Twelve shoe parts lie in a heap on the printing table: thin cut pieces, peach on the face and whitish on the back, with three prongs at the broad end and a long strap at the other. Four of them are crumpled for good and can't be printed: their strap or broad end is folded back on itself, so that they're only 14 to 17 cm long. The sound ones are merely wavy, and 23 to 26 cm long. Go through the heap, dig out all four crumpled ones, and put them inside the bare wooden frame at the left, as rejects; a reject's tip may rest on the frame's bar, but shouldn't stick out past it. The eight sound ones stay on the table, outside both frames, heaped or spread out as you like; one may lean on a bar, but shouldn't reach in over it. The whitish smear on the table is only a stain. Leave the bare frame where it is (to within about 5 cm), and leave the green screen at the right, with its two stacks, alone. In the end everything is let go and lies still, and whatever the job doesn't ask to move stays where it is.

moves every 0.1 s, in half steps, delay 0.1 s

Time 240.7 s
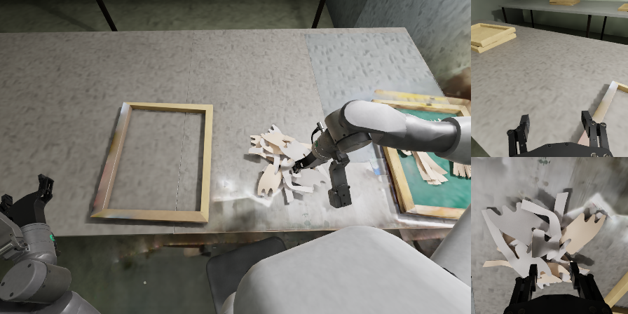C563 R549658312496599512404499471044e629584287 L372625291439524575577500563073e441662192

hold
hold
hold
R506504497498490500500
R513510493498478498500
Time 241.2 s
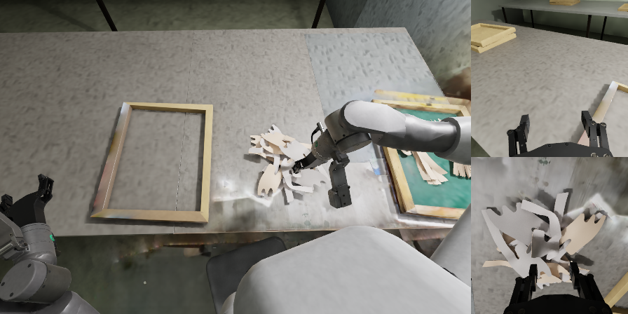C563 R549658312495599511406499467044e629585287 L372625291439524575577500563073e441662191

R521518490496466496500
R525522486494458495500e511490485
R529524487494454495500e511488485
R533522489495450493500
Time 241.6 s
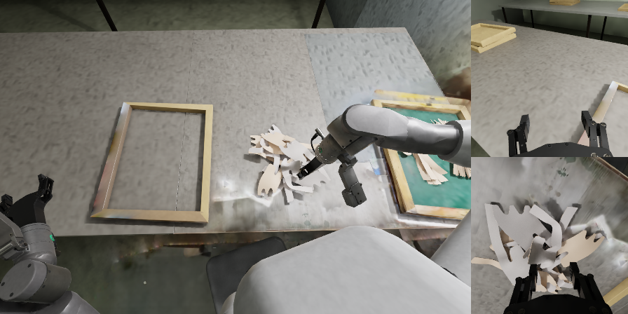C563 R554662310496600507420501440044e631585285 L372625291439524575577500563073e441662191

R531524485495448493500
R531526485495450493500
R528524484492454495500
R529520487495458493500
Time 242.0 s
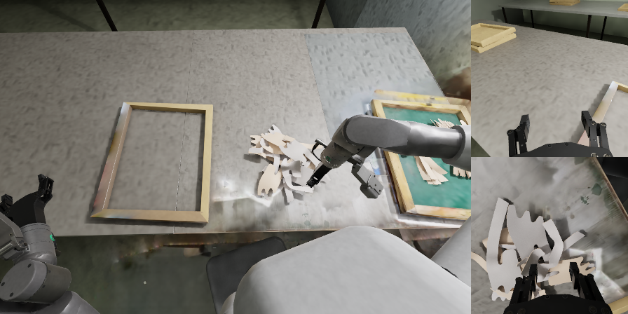C563 R559667307497600502446500416044e632582283 L372625291439524575577500563073e441662191

R529512493497462494500e487430491
R529510493497470494500e493458491
R516504495498486496500
R504500498
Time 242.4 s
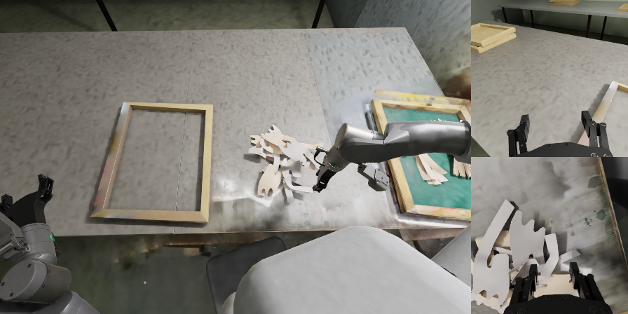C563 R563669306500600500463500407044e630573282 L372625291439524575577500563073e441662191

hold
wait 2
R500524502
R500548502498500502500
R502572498496502502493
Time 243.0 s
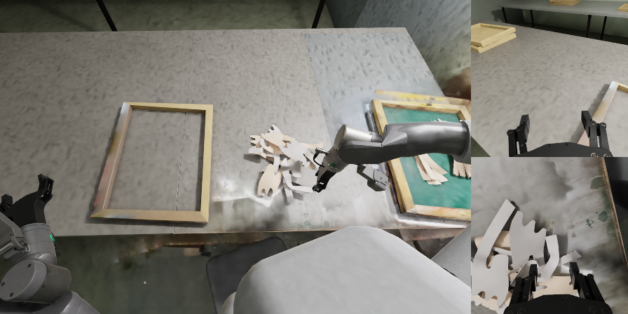C563 R563674307499600501464500407044e629574283 L372625291439524575577500563073e441662191

R502584498496502502493
R504574496496500500495e492544523
R505558492e499546516
R501542494
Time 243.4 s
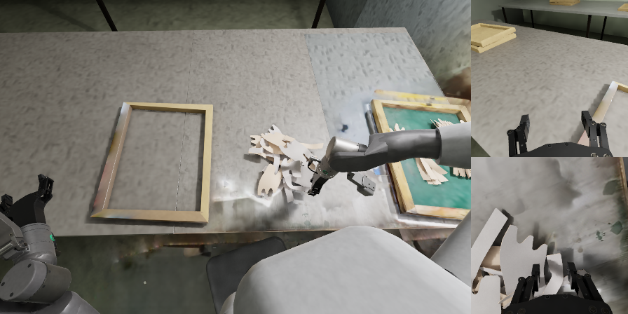C563 R563687306499600499464498407037e627579287 L372625291439524575577500563073e441662191

R500532498
R500516502500502500463
R500506500500502498463
R500502500500500500476
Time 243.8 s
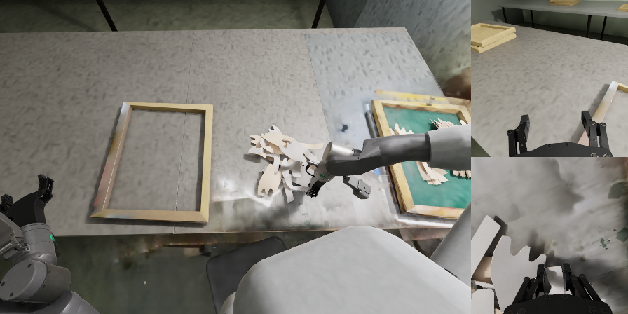C563 R563691306499600498463498407022e627582289 L372625291439524575577500563073e441662191

R500500502500500500479e504510496
R500500502500502500479
R498500502500502500480
R496484496
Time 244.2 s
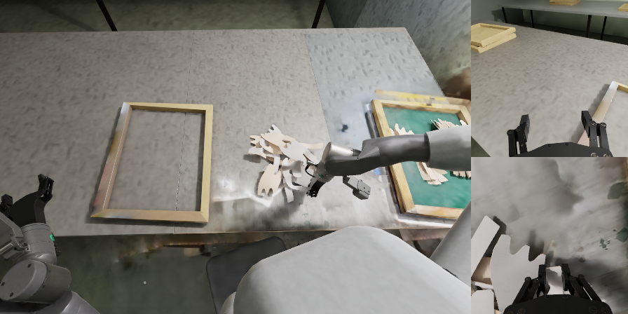C563 R563691306499600498463498407021e627583288 L372625291439524575577500563073e441662191

R493466491
R491448493
R492440499
R496442504
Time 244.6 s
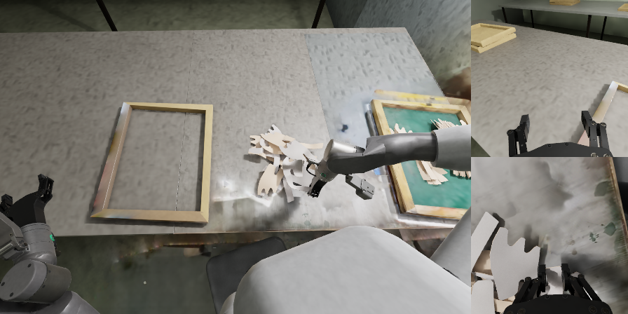C563 R562683304500600497463497407021e628581287 L372625291439524575577500563073e441662191

R498448504
R498470504
R498488504
hold
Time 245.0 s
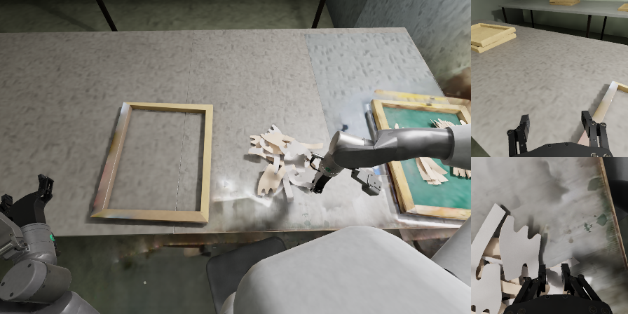C563 R562677304499600498463498407021e630579285 L372625291439524575577500563073e441662191

hold
hold
R472498497498498504490
R446500493495498506490
R412500494493500505490
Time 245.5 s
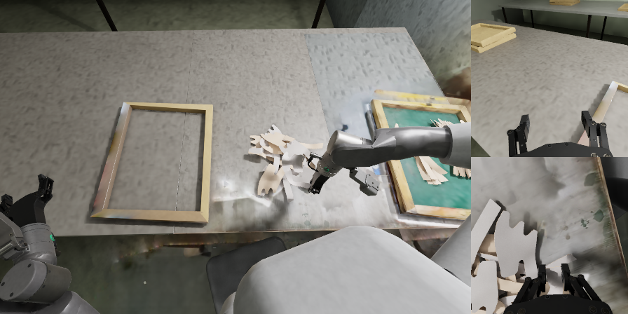C563 R556676304497600496463495407021e625578288 L372625291439524575577500563073e441662191

R390500494491500507490
R376500495489498507490
R370502492489498509490e383478556
R366502492489498509490e381484546
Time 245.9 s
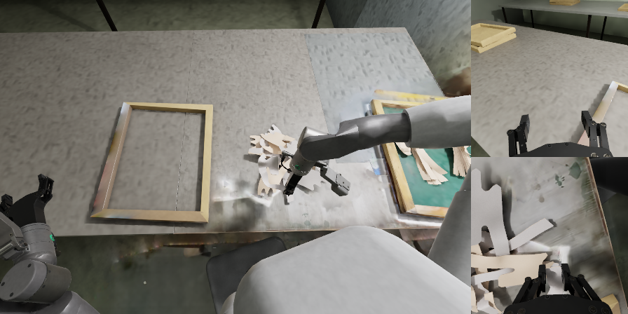C563 R532676302490599488463485408021e606574299 L372625291439524575577500563073e441662191

R368502490489498509490
R366502490489498509490
R367502488487500509490
R365500488487500511490
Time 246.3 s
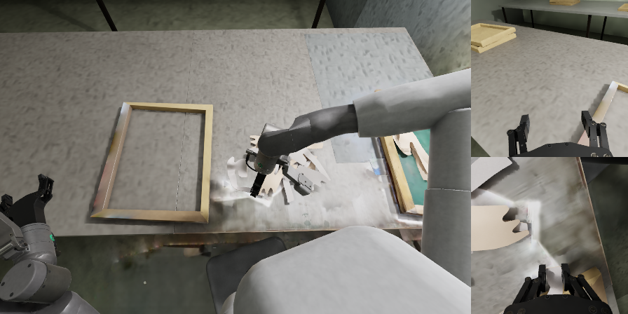C563 R505676299484597480465475410021e584574306 L372625291439524575577500563073e441662191

R363500488487500511490
R363500486487500511490e392526498
R365502486487500511490e390530490
R370506490489500509490
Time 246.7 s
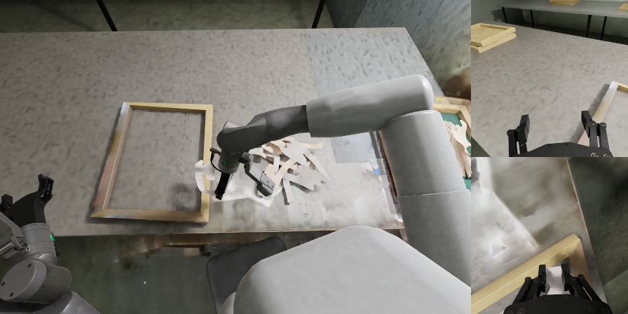C563 R478676297477593471467464412021e563580306 L372625291439524575577500563073e441662191

R375508489489500509490
R407530488491500507490
R438554492496502504490
R468566493
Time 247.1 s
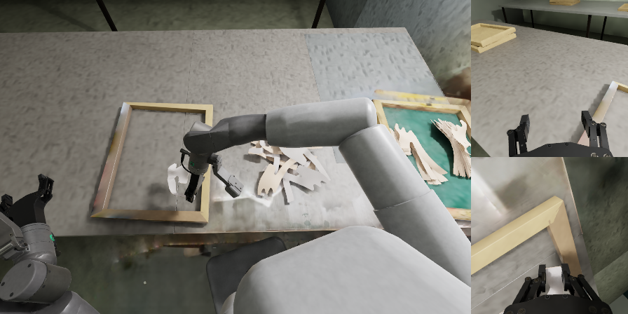C563 R459681296473590467469459414021e548589302 L372625291439524575577500563073e441662191

R480568494
R492554495
R498540496
R500520498498500500520
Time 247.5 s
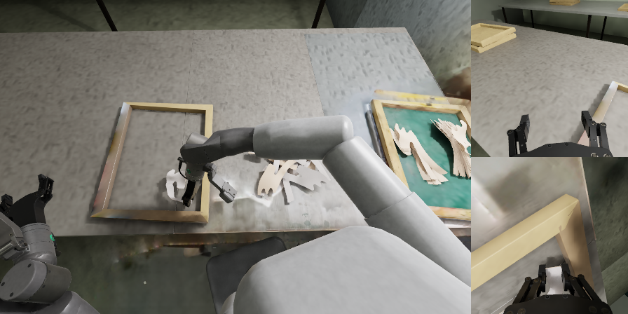C563 R456692295472590466469459414021e543597300 L372625291439524575577500563073e441662191

R500508498498500500520
R500502498500500500517
hold
hold
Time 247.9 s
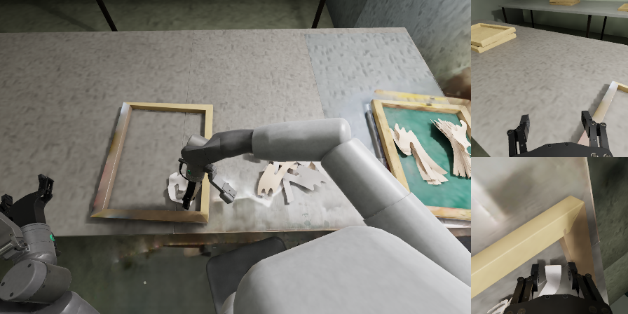C563 R456693295472590466469458414040e543598300 L372625291439524575577500563073e441662191

hold
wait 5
R507478507
R515454515
R528432529502502498500
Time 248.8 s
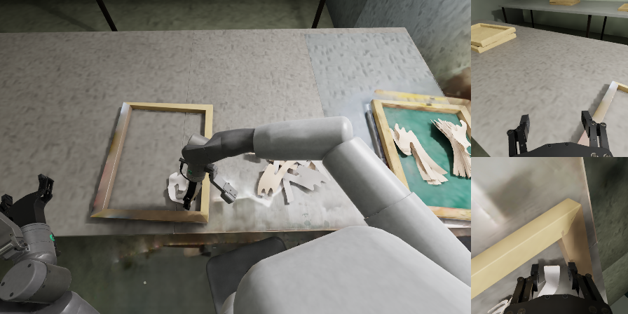C563 R458689296473590466469458415040e545594301 L372625291439524575577500563073e441662191

R537422531504502496500
R553406537509502495500
R565396540510504495500
R576406547515506493500
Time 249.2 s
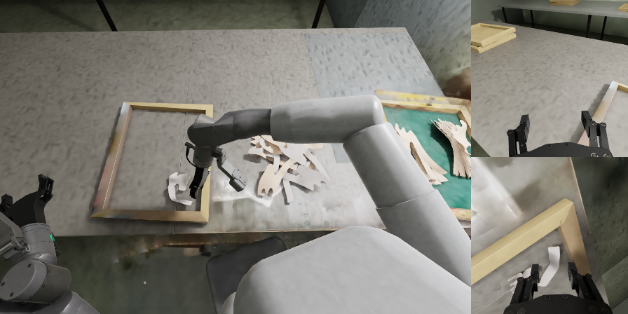C563 R468672302475592470465462414040e555582304 L372625291439524575577500563073e441662191

R582422552515506493500
R597454559515506491500
R608478568515508491500e571448492
R614496571515508489500e569456490
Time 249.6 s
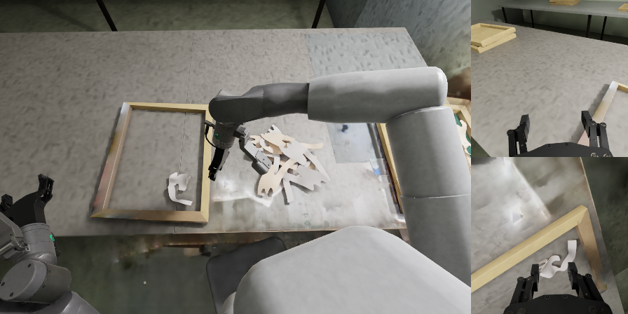C563 R487661314479596480459473413040e570570304 L372625291439524575577500563073e441662191

R616498573517508489500
R614498571515510491500
R614498569515510491500
R614498569515508489500e566482484
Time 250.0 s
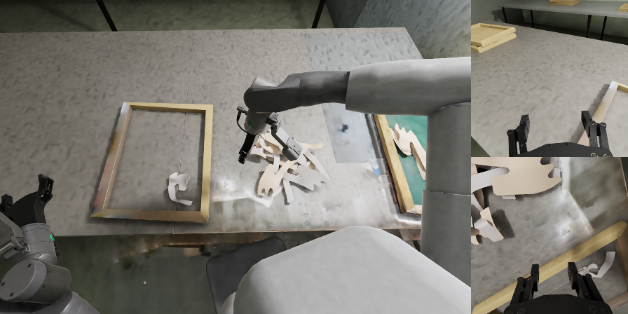C563 R510661329485599492452486413040e584565302 L372625291439524575577500563073e441662191

R614500569515508491500e562484481
R614498569515510491500
R616498567515510491500
R607498564513508491500
